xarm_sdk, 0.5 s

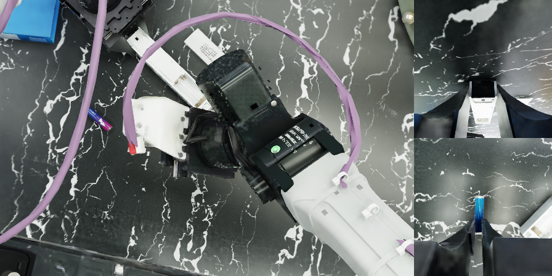R 214 34 42, -13 66 -74, 99 17 -2, 9. L 359 143 15, -5 -11 -99, 85 -53 1, 28. Camera 143 -9 767, 13 3 -99, 22 -98 0
right.set_servo_cartesian([214.3, 33.6, 42.4, -178.6, -41.9, 98.8])
right.set_gripper_position(85)
left.set_servo_cartesian([358.8, 143.4, 14.9, 179.3, 6.9, 58.2])
left.set_gripper_position(262)

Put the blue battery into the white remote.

right.set_servo_cartesian([248.7, 25.0, 68.5, -177.9, -34.6, 74.6])
right.set_gripper_position(0)
left.set_servo_cartesian([353.9, 150.7, -2.1, 182.0, 5.6, 58.3])
left.set_gripper_position(222)
